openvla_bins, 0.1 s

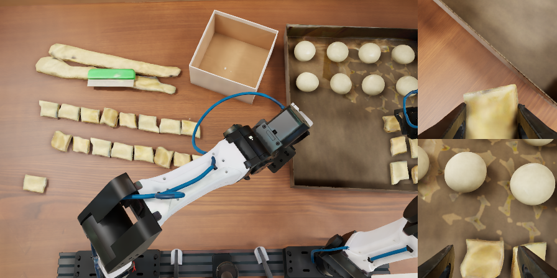R 503 -68 888, -9 -37 92, 99 -14 4, 52. L 157 11 826, 37 -6 93, 65 73 -21, 37. Camera 919, -1 -29 -96

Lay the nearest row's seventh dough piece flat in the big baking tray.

128 128 128 128 128 128 143 140 126 128 128 132 140 96
